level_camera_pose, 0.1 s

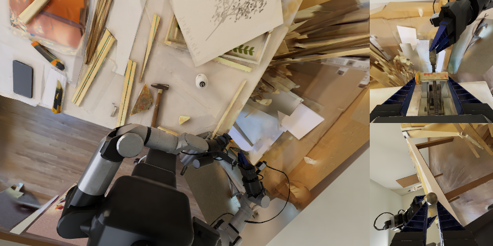R 306 737 -503, -28 30 91, -14 93 -35, 22. L 229 735 -461, 70 63 -33, -43 0 -90, 78. Camera 769, 1 91 -41, 100 -1 0
R576684124472530591486593465022 L557684135570563467457500410078

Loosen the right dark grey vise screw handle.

R576684124489502599499600498011 L557684135570563467457500410050
